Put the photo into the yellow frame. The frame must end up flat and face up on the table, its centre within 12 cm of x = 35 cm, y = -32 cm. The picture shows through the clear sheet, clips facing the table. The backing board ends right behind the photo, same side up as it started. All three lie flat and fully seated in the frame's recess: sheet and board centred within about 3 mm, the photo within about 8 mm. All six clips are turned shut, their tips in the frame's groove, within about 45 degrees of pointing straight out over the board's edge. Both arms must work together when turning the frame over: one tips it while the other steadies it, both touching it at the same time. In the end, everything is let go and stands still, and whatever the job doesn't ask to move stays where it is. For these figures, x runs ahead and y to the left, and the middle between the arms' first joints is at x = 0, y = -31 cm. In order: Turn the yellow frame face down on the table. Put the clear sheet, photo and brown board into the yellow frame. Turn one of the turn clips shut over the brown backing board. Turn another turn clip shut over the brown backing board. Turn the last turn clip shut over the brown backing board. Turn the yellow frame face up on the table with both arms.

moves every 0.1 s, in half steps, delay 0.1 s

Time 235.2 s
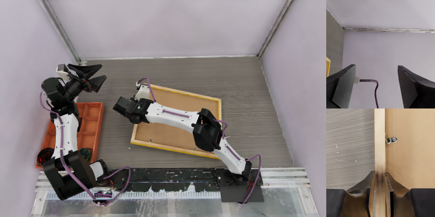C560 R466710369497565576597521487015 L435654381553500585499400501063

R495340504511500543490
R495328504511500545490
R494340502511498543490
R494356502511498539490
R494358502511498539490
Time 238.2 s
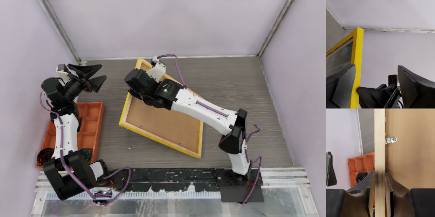C560 R467662368467550580573567488015 L435654381553500585499400501063

R507416506509502533490 L507496497500502500500
R509410507508502538490 L516492492499504498500
R509418505510502535490 L516492492
R512412502510500541490 L539480478500512496500
R517420500510500541490 L558472468502520493500
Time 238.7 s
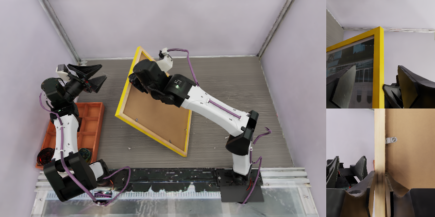C560 R468648369459540582558580489015 L436653380553500585499400501063

R515438500508498536490 L565472468502522493500
R527442504510498535490 L571468461501526491500
R534442504508498538490 L573468460498526490500
R538442502510498541490 L578468458497528488500
R548444501510498541490 L581464455497530488500
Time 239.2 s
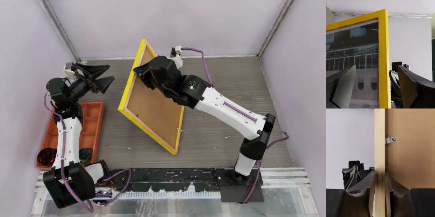C560 R475639369454531583544589491015 L447647374563496578494400500063

R550448502510498541490 L580460453499530487500
R550452502510496541490 L577460455500528489500
R535458501508494536490 L570460459500526489500
R518466502507494529490 L560460466503520490500
R501472502507494523490 L549462472503516492500
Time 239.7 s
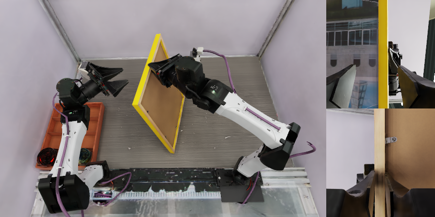C560 R489634369452522585529595492015 L462642365576493565488401503063

R493476498506494521490 L539462478506512493500
R494476500506494519490 L530462484507508495500
R496476500506494519490 L522462491507504495500
R492478501506496519490 L519462493509504496500
R489478500507496517490 L519460493509502496500
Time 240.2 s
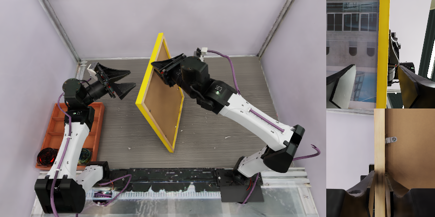C560 R491634370451520585526596493015 L469641361581492558485401507063

R487480501507496517490 L519458493511502496500
R486480501506496515490 L518456491511502496500
R486480501506496515490 L518456491511502496500
R487478501506496515490 L512456493512502497500
R489478500505496513490 L507458495514500497500
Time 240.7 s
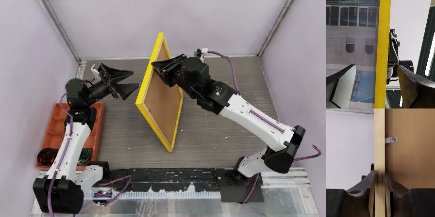C560 R490634369450518584524597494015 L472640359583491555484402509063

R492480501504498511490 L504462499512498497500
R496482500503498507490 L502466499512498497500
R499486503 L502468499512498497500
R501490504 L502468499513498499500
R501494504 L504470499513498499500
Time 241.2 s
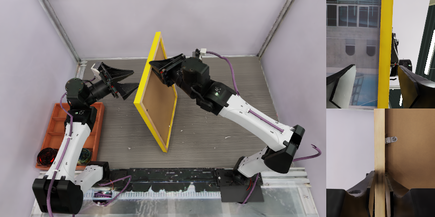C560 R489632369446515583519598494014 L472638359583490555483402508063

R503494503 L502476499508500499500
R501496504 L501490502
R501496504 L500500504
R501496504 L500506504
R501496504 L500506504
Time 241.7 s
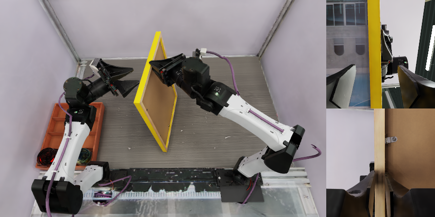C560 R489632369446515583519598495014 L473634358583487554483402502063

R501496502 L500506504
R501496502 L499504503
R501496502
R501494502
R501494502
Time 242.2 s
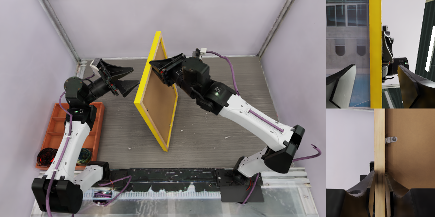C560 R489632369447515583520598495014 L473634359583487555483402503063

R501494502
R500496500
hold
hold
hold
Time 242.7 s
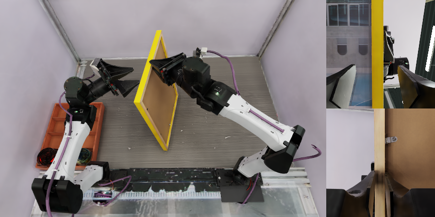C560 R489631369447514584519598496014 L473634359583487555483402503063

hold
L513502499500506500491
L524502501499510498491
L532502500499512496489
L532496498501510497495
L525490497503506497500
L518486497506504498500
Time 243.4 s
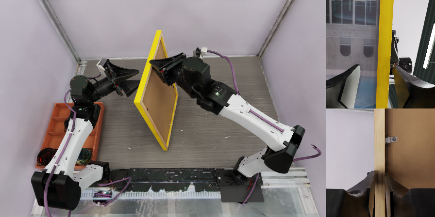C560 R489631369447514584519598496014 L477636359586488550482402508051

L515486500506502498500
L516486502
L515486500
L513486501506496498500
L507488502506496498500
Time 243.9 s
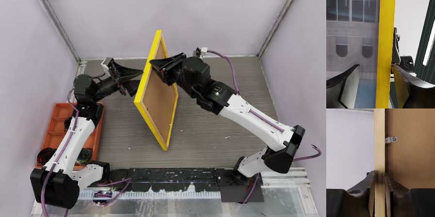C560 R489631370447514584519598496014 L481636358587488547482402508051

R497502499 L506490500
R497504499 L506490498
R497504499 L505490496
R497504497 L505490496
R495504498 L505490496
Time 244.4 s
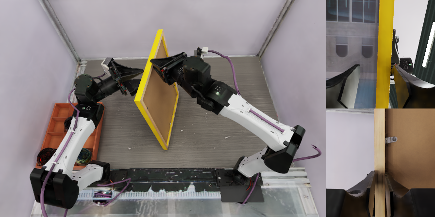C560 R490631370448514584519598496014 L481635359586487549481402508051

R497504497 L505492496
R497504497 L504492494
R497504497 L502492495
R497504497 L502492495
R495504498 L502492495
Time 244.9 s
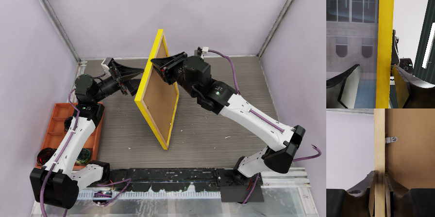C560 R490631370449514585519598496014 L481635359586487550481402507051

R497504497 L502492495
R497504497 L502494495
R497504497 L502494495
R497504497 L502494495
R497504497 L502494495502502499460
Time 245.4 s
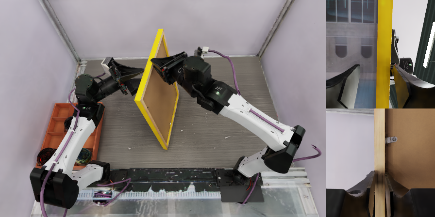C560 R490630371449514585519598496014 L481635359586487550481402506051

R497504497 L502494495502502499460
R497506497 L502494495500502500460
R495500498 L500508496494504500481
R495500498 L500508496496504500481
R495500498 L500508496496504500481
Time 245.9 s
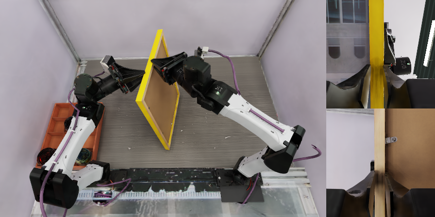C560 R490631371449514585520598496014 L481633359585485550481402503020

R495500498 L500508496
R495500498 L502508495
R495500498 L500508496
R495500498 L500508496
R495500498 L502508495
R495500498 L502508495
R497500497 L500508496
R497500497 L501508497
R525500499502500510490 L531504496497502510490
R555498498503500518490 L561502495498502518490
R572498497504498522490 L574500496500502522490
R584498495506498526490 L587500498501502525490
R581502498506496526490 L586506500502500527490
R574508503504498526490 L577512504502498527490
R576510502504496526490 L581514504500496528490
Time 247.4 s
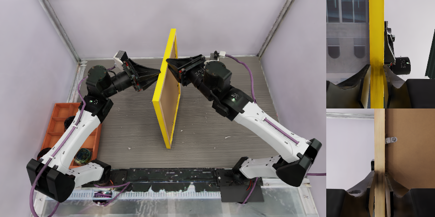C560 R505630370448506585508600498014 L496632359588494547492400501020

R578510501504496526490 L582516502501496530490
R574510501506496526490 L578514501502496527490
R577510498506498526490 L582516500503496529490
R579512499507498528490 L582520500503498529490
R573514499506498526490 L575520500503498529490
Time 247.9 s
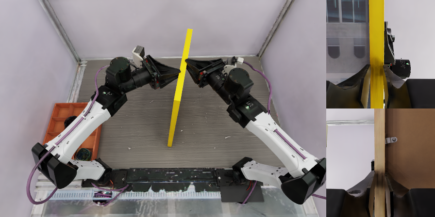C560 R521632370448496585493600501014 L512632359588505548506400499020

R547510499503496518532 L551520499502498521490
R521506498503496512532 L523518499500498515490
R501506497500496506529 L505516496497498510490
R494530500491494499500 L501516497497500510490
R494534500490496497500 L501516497499500509490
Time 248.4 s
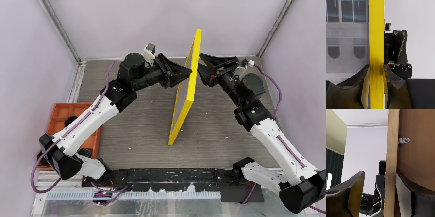C560 R530629370450485585482598507046 L519633359587511549514401498020

R494534500490496497500 L501518497499500509490
R494534502490496497500 L502518499498500507490
R509534505490500497514 L502516499498500507490
R525532509490506497514 L502514499
R552536516490514496521 L510514498498500507490
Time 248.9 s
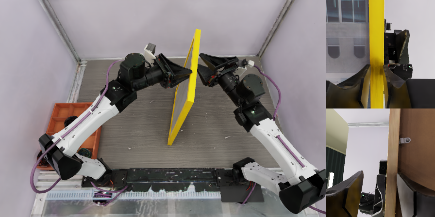C560 R530628370449483585480598508054 L520633359586512549515401497020

R578544527486524493512 L516516502498500507490
R587546534484530493508 L518514508499498509490
R598552545482538492500 L531518513499494513490
R607552552483544494500 L546522518501490519490
R616550555483548494500 L556526521501488523490
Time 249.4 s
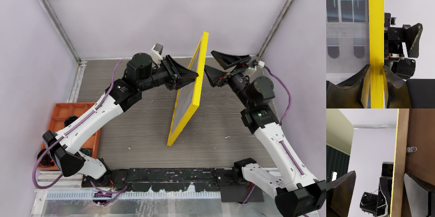C560 R539628369453480586480597511071 L526634356588515545520402495020

R622546557483550496500 L558534522503486529490
R622540557483550496500 L555542524504484533490
R621534555486552497500 L550546523506482536490
R628528552487554499500 L537558518505482541490
R635522552491556499500 L523570515505482545490
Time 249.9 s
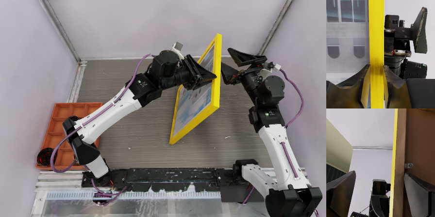C560 R555631375467485593483598510071 L541636357584526548533406493020

R641516552493558498500 L511580511504482548490
R647512545494562500500 L496594512504480552490
R632528540487554501500 L488594529507474549490
R626538536481550501500 L478594543506468547490
R631540532479550502500 L466602556506462547490
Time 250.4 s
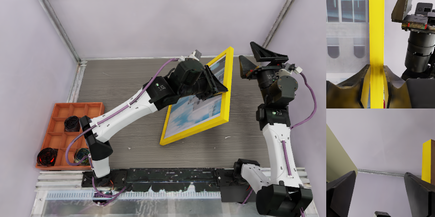C560 R574628379491479597486597520071 L550646349578541547552415488020

R631542527478550504500 L463604558506460547490
R629542522478550504500 L464594555506460543490
R629544516478550504500 L466586550508462538490
R629546511479548506500 L470574549511466532490
R625546506479548506500 L472558550513468527490
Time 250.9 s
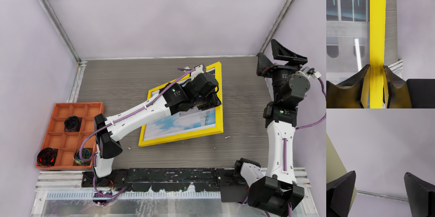C560 R592627380511479597490597522071 L549669349557563553577437492020

R608546507479542506500 L476556548514470525490
R589546508479536506500 L478562552515470526490
R576544508479532506500 L476564553515472526490
R566544508480526508500 L476566555517474526490
R556546510480524508500 L476562555516474524490
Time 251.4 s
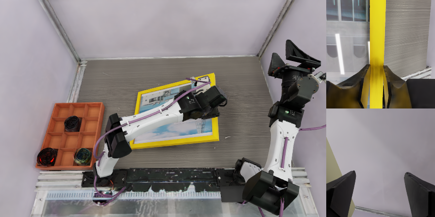C560 R603627379524478595492597524071 L549687348541573555589455494020

R549546511480522508500 L476558555518476523490
R544548513479520506500 L476562555518478523490
R544548513477520507500 L476566555519478525490
R544550513478520509500 L476564555519480525490
R541550512478518509500 L476566555519480525490
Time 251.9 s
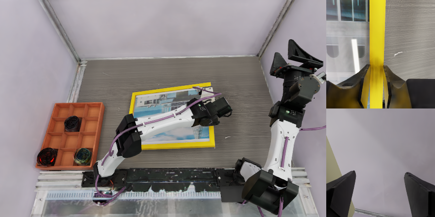C560 R605627379526478594493597524071 L549705348526579556596471495020

R534550510479516506500 L477566556519482525490
R523544508481510506500 L481558555520482522490
R511534506484506504500 L484550556521482520490
R503526503488502503500 L485540553522484517490
R499516503493500503500 L484528556523484515490
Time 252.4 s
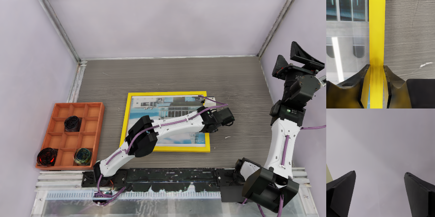C560 R610631380534486593492598518071 L548724349512582555599489495020

R496508501 L484512556522484511490
R496500500 L484502558523484508490
R496496500 L486494557522484506490
R496494500 L484490556522484506490
R496494500 L484492556522484506490
